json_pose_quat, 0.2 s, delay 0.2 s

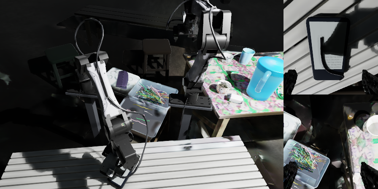R 282 -217 757, 45 7 -89, 14 -99 -1, 92. L -340 5 500, 3 2 -100, 34 94 3, 92. Camera -716 -136 1229, 74 11 -67, 15 -99 0
{"right": {"position": [0.282, -0.217, 0.757], "rotation": [0.021, -0.970, -0.069, -0.234], "gripper": 0.092}, "left": {"position": [-0.340, 0.005, 0.500], "rotation": [0.012, 0.171, 0.985, 0.011], "gripper": 0.092}}

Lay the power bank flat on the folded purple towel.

{"right": {"position": [0.282, -0.216, 0.757]}, "left": {"position": [-0.336, 0.003, 0.441], "rotation": [0.006, 0.173, 0.985, 0.005], "gripper": 0.093}}
